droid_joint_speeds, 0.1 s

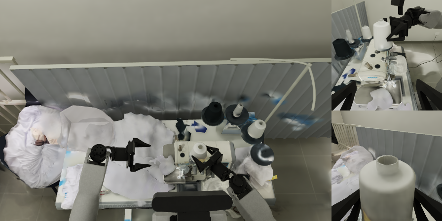R joints 20 -36 10 137 -29 -24 8, 427 -91 227, 74 66 -15, 66 -75 -2, 72. L joints -3 32 3 -122 18 28 81, 406 137 260, 2 -96 -28, -100 -2 -1, 87. Camera 66 53 1250, 49 0 -87, -2 -100 -1

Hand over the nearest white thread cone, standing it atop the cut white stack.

[-0.53, 0.05, 0.57, -0.18, 0.08, -0.09, 0.32, 0.32, 0.05, 0.00, 0.02, -0.02, 0.02, 0.06, 0.00, 0.00]
